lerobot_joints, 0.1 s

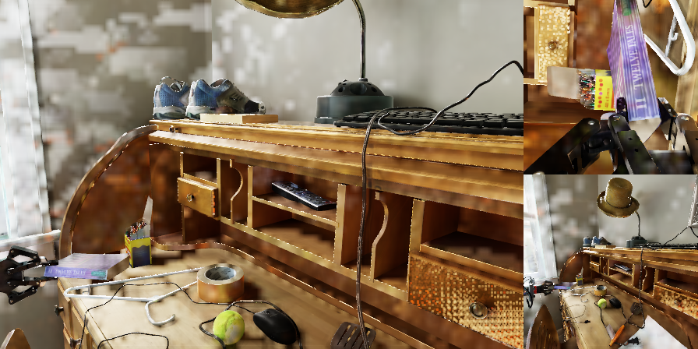R joints 56 51 -11 -114 -106 108 74, 583 261 50, 92 -37 -9, -11 -3 -99, 30. Camera 236 -655 453, 78 59 -18, 61 -80 1
{"j1.pos": 55.8, "j2.pos": 51.1, "j3.pos": -10.8, "j4.pos": -114.1, "j5.pos": -105.7, "j6.pos": 108.3, "j7.pos": 74.0, "grip.pos": 36}

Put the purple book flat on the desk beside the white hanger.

{"j1.pos": 56.3, "j2.pos": 54.9, "j3.pos": -11.2, "j4.pos": -110.1, "j5.pos": -107.7, "j6.pos": 106.6, "j7.pos": 74.4, "grip.pos": 0}
